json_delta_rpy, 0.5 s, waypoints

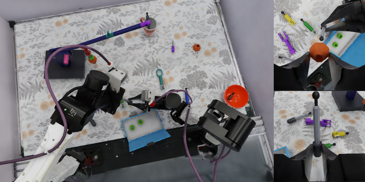R 219 22 96, 27 96 -6, 96 -27 1, 18. L 219 79 210, 25 -45 -86, -67 -72 18, 37. Camera 116 9 883, 18 -3 -98, -18 -98 0

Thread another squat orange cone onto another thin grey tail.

{"right": {"position": {"x": 3.7, "y": 9.1, "z": 15.5}, "rotation": {"roll": 2.5, "pitch": -4.6, "yaw": 1.2}, "grip": 0.00}, "left": {"position": {"x": 3.3, "y": -7.3, "z": 9.1}, "rotation": {"roll": -2.0, "pitch": -2.0, "yaw": -1.3}, "grip": 0.00}}
